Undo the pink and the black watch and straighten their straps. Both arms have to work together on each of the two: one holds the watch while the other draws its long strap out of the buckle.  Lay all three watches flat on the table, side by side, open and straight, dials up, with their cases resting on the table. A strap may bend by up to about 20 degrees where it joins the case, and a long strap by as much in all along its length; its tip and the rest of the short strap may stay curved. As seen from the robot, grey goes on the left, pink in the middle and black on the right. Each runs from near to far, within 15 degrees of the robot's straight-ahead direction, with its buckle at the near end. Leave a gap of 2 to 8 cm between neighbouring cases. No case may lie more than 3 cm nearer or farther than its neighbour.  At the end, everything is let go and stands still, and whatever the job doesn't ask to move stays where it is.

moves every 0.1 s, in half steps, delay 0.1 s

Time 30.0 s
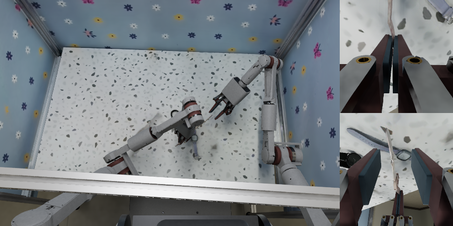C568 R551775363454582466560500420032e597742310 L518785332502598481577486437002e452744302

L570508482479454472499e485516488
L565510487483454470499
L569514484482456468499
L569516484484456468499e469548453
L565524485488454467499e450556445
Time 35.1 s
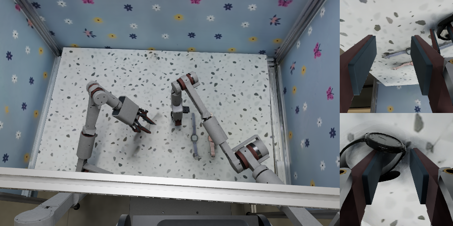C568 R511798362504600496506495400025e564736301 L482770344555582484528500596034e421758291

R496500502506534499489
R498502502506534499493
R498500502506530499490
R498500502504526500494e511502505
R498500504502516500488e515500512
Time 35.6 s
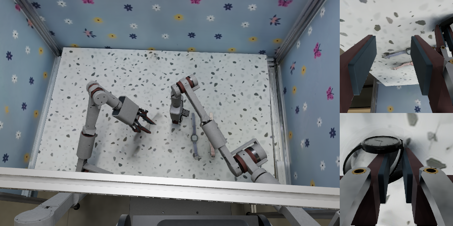C568 R509798361504600500475500403009e564738299 L482770344555582484528500596034e421758291

R505502506502508498491
R502500504
hold
R503472494500494502500
R505446489501488506498
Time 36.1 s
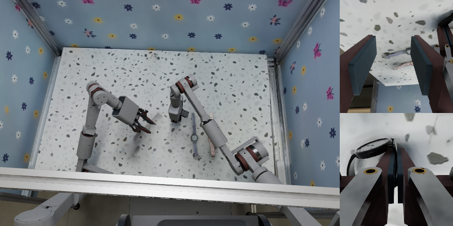C568 R510796362504600500473501404002e566739300 L482770344555582484528500596034e421758291

R513434472503478510498
R523430453501470510498e544528501
R533458434499468510498e557544490 L526504499
R544486423501468510498 L552506500
R545502413499468510498 L572506500
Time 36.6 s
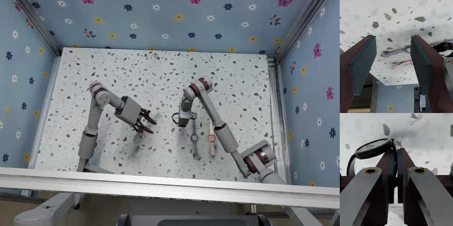C568 R517782347494600501501501400002e576747298 L487771344555582484529499596034e425757291

R543508413499468510498 L587508501
R538510425497474508498 L590508498
R531508438497478506498 L590506498
R517504470498488504498 L576506500e516488514
R505502493 L562506499e500488518
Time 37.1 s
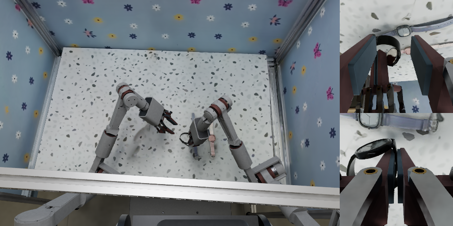C568 R525784329487599496524499403002e586758289 L512772344556582484529499596034e435756292

Re513498509 L528504499
Re513498509 L506500499
hold
hold
hold
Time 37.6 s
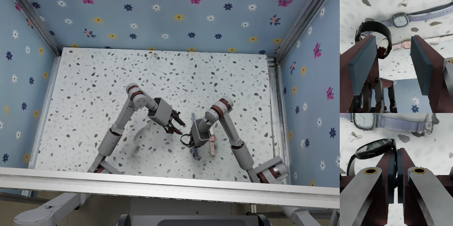C568 R526784329487599496524499403002e588758289 L515773344555582484529500596034e435756293

hold
L513512487500486500488
L525526473500472500488
L527534473498484498489
L525532485e475508493
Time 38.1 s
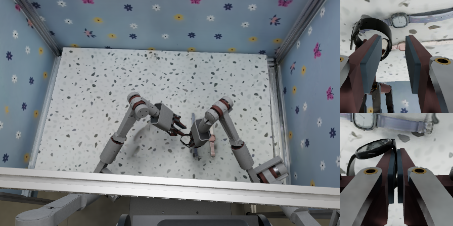C568 R526784329487599496524499403002e588758289 L519778340557582490517500599022e435759288

L519528494e467500508
Re513496511 L510528497
Re515496512 L510518499500500502492
L508512497500500500492
L504506498500500500483e483498508
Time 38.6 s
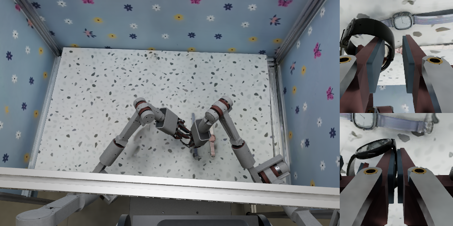C568 R526784329487599496524499403002e589758290 L523783340557582491516500599013e432760287

L500502500500500500487e481496510
L496500502502502500495
hold
hold
R498500500500502500498 L504502502500506500496
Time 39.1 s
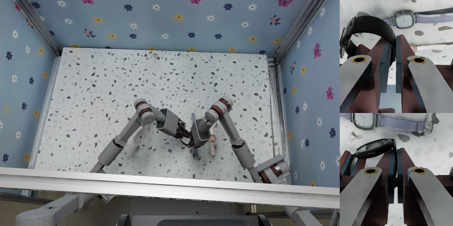C568 R525784329487599496523499403002e590757291 L523783339557582490517500599005e431760289

L509500505500510500496
R500500502500502500498 L511500507500512500496
R500500500500504500498 L511500507500512500496e492478533
Re511498507 L511498505500512500496e488478534
R498500500500502500498e513498509 L509498505502512502496
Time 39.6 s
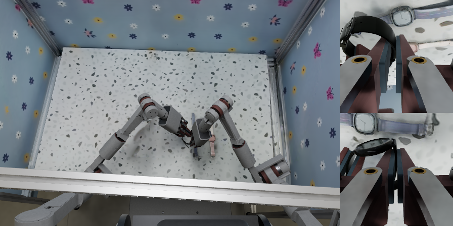C568 R526784330487599496519498402002e590757291 L525784340555582483527501596005e430756294

R502500502502496500498 L511498505502512500496
R500500500500490500498 L510500503500512500496
R502500498500486500498 L506500503500510500496e493478527
R502500498500480500498 L506498503500512500497e489476529
R502500498500476500498 L504500504500512500497
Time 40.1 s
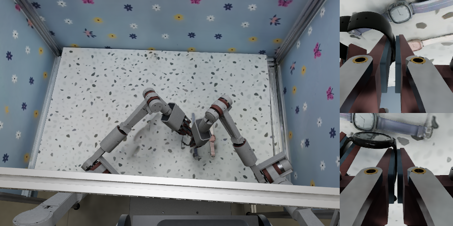C568 R526784329488599495533499405002e592756294 L527784341553582478539500592005e430751300

R502500498500472500498 L504498504500510500497
R502500498500470500498 L504498502500512500497
R502500500500468500498 L506498503500512500497
R504500500502468500498 L504498504500512500497e495476525
R504500498502466500498 L504498502500512500497e491474527
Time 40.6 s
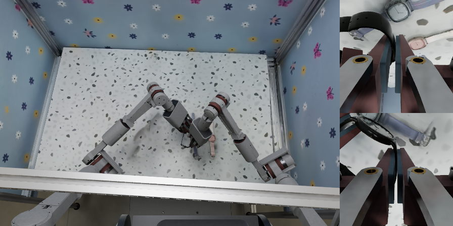C568 R527784328490599491560499420002e595754298 L528784342550582472549500587004e432746305

R506500497500454500498 L500500504500510500497
R508500497500446500498 L500498504500510500497
R508500499500444498498 L498498502500512500497
R508500499500444498498 L498498502500512500497
R508500501502444500498e500486516 L498498504500512500497e496476521
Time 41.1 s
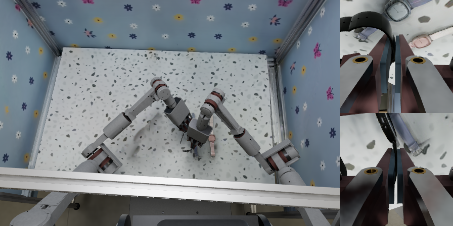C568 R527783327495599487593499463002e598749304 L528784342546582466558501581004e432741310

R510500501502444500498e497488512 L498498504500512500497e494474523
R510502501500438498498 L488500503500512500497
R510500503500432498498 L482500500500512500497
R511500505500430500498 L478498498500510500497
R511500507500428500498e495486513 L475498495502510500498
